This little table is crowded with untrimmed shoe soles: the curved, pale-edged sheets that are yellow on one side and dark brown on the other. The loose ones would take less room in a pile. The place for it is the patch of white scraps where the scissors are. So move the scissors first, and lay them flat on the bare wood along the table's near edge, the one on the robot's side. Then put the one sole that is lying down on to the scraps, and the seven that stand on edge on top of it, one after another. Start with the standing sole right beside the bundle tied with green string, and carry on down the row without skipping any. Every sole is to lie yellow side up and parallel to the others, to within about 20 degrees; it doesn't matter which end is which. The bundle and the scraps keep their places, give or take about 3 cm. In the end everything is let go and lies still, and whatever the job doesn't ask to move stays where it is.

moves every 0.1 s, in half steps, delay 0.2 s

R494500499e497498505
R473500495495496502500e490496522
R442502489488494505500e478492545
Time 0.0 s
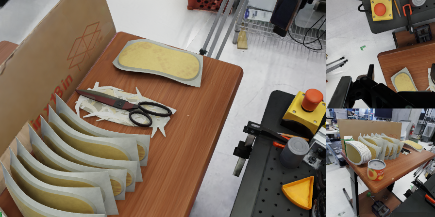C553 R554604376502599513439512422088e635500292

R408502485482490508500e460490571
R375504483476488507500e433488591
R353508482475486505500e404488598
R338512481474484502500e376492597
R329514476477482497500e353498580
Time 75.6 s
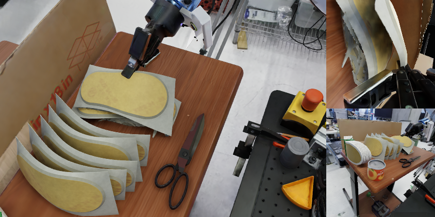C553 R480643378446544428485411457005e558543341

R506502514527500492508
R507504522542500486500
R507500522552500483500
R511496517557500483500
R516494513559502484500
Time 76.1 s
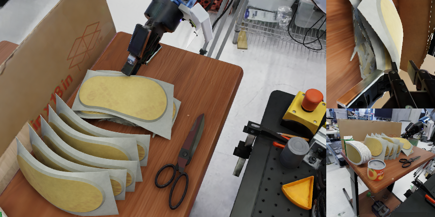C553 R480644382449554433481417448024e558541338

R523480517558502486500
R530468521556502485500
R524424502542502489500
R517384482528502495500
R502394449518504496500
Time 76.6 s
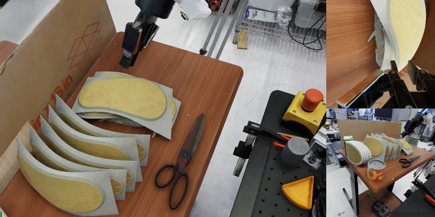C553 R479642387458579456474443422024e557532325

R492422426514506499500
R488454408514508499500
R499484422511506497500
R500498420511506497500
R500504420512506495500
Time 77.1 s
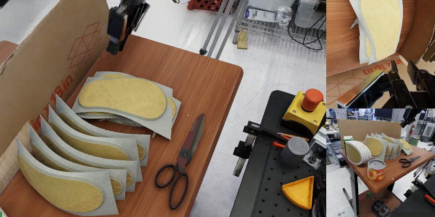C553 R475626379460586467472454416024e563521313

R495504416514508496500
R498500427511506497500
R499500422513506498500
R499500422514506496500
R496500414514506496500
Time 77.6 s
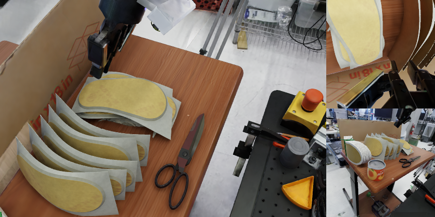C553 R469627365463589474469461413024e566517304

R502500428511506497500
R500502428511506497500
R500502428514506496500
R498502419514506496500
R502502433511504497500
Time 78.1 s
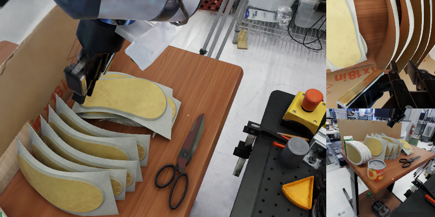C553 R463627351465592482466469411024e568515296

R499504429511504497500
R498504431514506496500
R496506427514506494500
R500506441514504496500
R501516451514504496500
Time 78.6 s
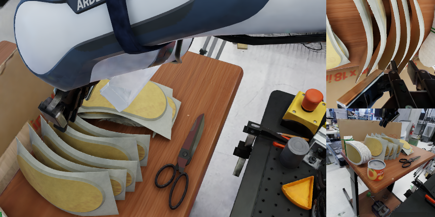C553 R458627336467594489463477410024e569515289

R503522465513504498500
R505526473511504497500
R505524478511504497500
R507520488508504498500
R506518494508504498500
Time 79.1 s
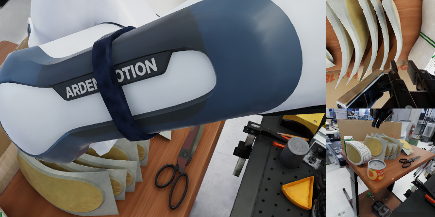C553 R454628324469595495462482409024e570516282

R504516497507502499500
R503516499507502499500
R501518498507502499500
R500518496507502499500
R501518494507502499500
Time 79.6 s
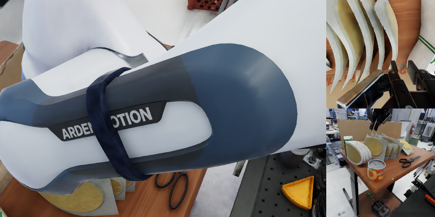C553 R454631321470595497461485409024e569518279

R500516496506500501500
R503512499
R504508502
R504506505
R504504505
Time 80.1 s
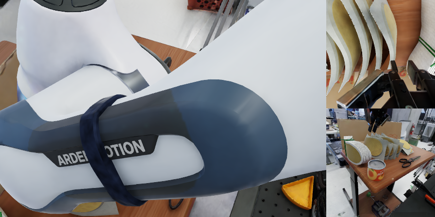C553 R453633320471596499461487409024e567519278

R505504503
R507504504
R508504502
R509504500
R509502500
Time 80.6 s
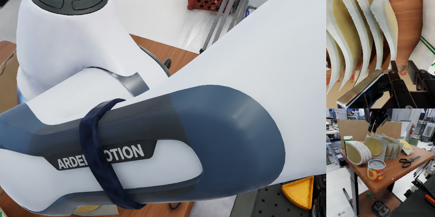C553 R453633320470596500461488409024e567520277

R507500499
R504498500
R503496499
R501496498
R501496498
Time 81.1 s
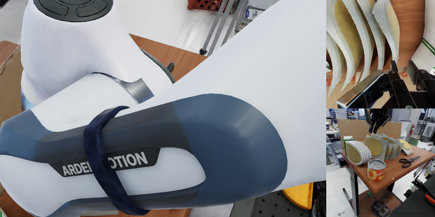C553 R454634320471596501461489409024e567520277

R501496498
hold
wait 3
R498512499
R495528502
R495528502
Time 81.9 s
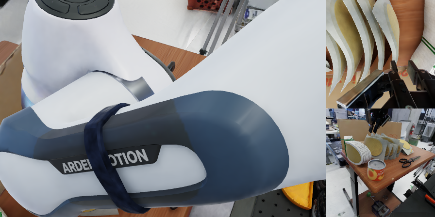C553 R454634321470595501460488409024e568519277

R489536503
R485540508
R482542508
R481534510
R479532509
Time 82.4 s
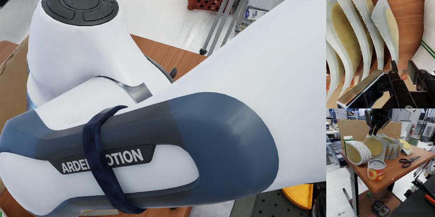C553 R454637320470595499461487409024e567520277

R476528507
R472530505
R471530507
R471532507
R473528508
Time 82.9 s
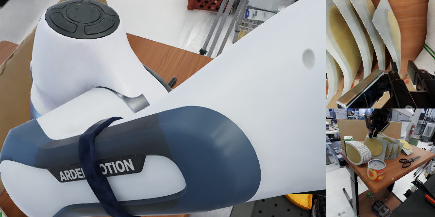C553 R454640320471596499461487409024e565522277

R475522509
R476518507
R477514508
R480514507
R487510507
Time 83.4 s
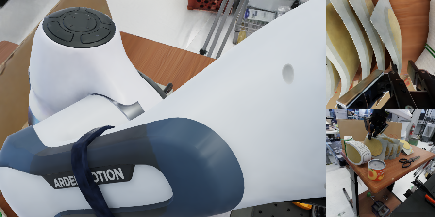C553 R453643320470596499461487409024e563524277

R492506502
hold
hold
R502496496
R503496499
